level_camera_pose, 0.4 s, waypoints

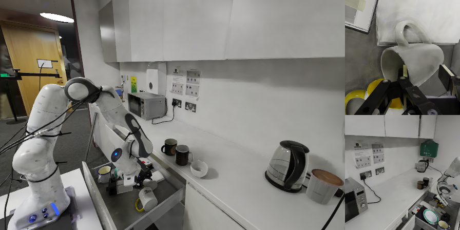R -133 706 719, 39 86 34, 64 -52 57, 51. Camera 571, 1 31 95, 100 -4 0
R467676430539586534564448557051

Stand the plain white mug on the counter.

R471665434538586535564448557000
